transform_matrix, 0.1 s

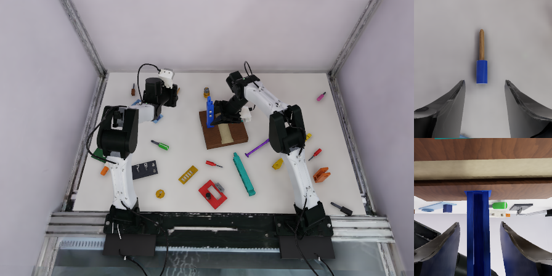R 422 16 76, -12 49 -86, -98 -22 1, 46. L 554 207 66, 84 -27 -47, -30 -95 2, 44. Camera -185 27 990, 49 1 -87, 1 -100 -1
right matrix: 0.182 -0.976 -0.117 0.422 -0.844 -0.216 0.491 0.016 -0.505 0.009 -0.863 0.076; gripper: 0.046
left matrix: 0.457 -0.302 0.837 0.554 -0.130 -0.953 -0.273 0.207 0.880 0.016 -0.475 0.066; gripper: 0.044

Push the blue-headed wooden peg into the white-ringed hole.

right matrix: 0.188 -0.976 -0.106 0.422 -0.839 -0.216 0.499 0.017 -0.510 -0.005 -0.860 0.080
left matrix: 0.457 -0.303 0.836 0.554 -0.130 -0.953 -0.274 0.207 0.880 0.016 -0.474 0.066; gripper: 0.043
